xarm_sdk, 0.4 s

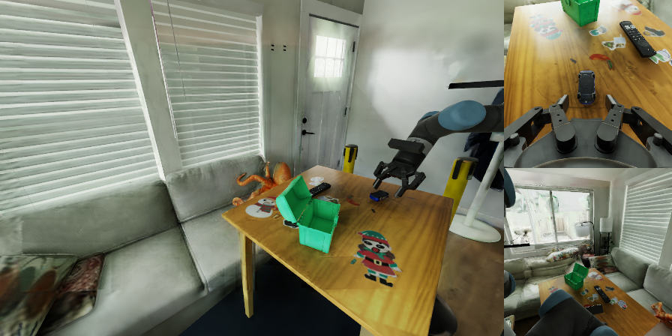R 437 -193 28, 21 62 -76, 94 -33 0, 63. Camera 342 529 356, 69 -63 -36, -69 -72 -5
arm.set_servo_cartesian([437.4, -193.2, 28.3, 179.9, -40.9, 70.9])
arm.set_gripper_position(628)

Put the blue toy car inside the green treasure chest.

arm.set_servo_cartesian([437.1, -190.9, 27.2, 179.7, -41.4, 71.1])
arm.set_gripper_position(221)
